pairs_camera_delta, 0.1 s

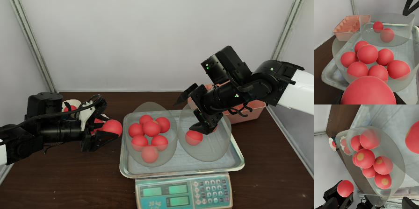R 80 31 574, -57 34 75, 57 82 5, 79. L -137 75 600, 83 3 55, 41 64 -65, 57. Camera 657, 0 -77 -64

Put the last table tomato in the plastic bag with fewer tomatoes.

R: position x=-83 y=+10 z=-28 rotation rx=+12.2 ry=-21.5 rz=-1.3 grip=+1 | L: position x=+18 y=-8 z=-53 rotation rx=+3.5 ry=+6.9 rz=+3.0 grip=-2
